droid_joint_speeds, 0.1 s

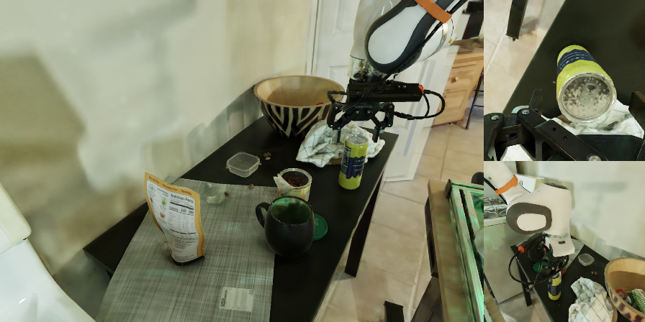R joints -26 -11 1 -161 1 149 43, 336 -159 136, -1 1 -100, 94 35 -1, 88. Camera 297 578 537, 37 -75 -55, -91 -42 -4

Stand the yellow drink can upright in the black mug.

[0.00, 0.08, 0.00, -0.02, 0.00, 0.09, 0.01, 0.00]
